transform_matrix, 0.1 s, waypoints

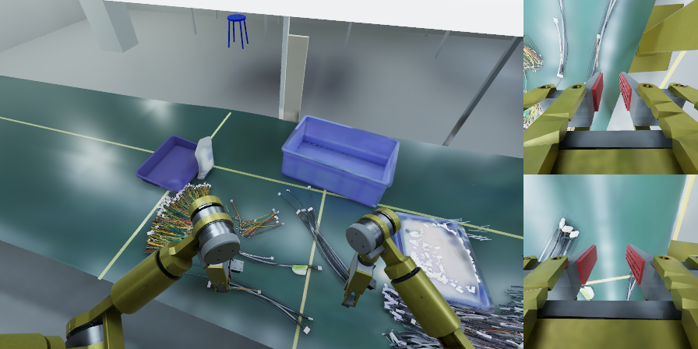R 317 -262 109, -13 3 -99, -91 39 14, 42. L 328 102 203, 0 0 -100, -100 5 0, 24. Base. Camera 61 -1 928, 69 0 -73, 0 -100 -1
right matrix: -0.391 -0.910 -0.135 0.317 -0.920 0.390 0.034 -0.262 0.022 0.137 -0.990 0.109; gripper: 0.042
left matrix: -0.053 -0.999 -0.001 0.328 -0.999 0.053 -0.001 0.102 0.001 0.001 -1.000 0.203; gripper: 0.024
base: 0.000 0.000 0.000

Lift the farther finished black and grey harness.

right matrix: -0.386 -0.921 -0.051 0.305 -0.922 0.387 -0.001 -0.140 0.020 0.047 -0.999 0.131; gripper: 0.044
left matrix: -0.043 -0.999 -0.002 0.328 -0.999 0.043 -0.008 0.103 0.008 0.002 -1.000 0.203; gripper: 0.025
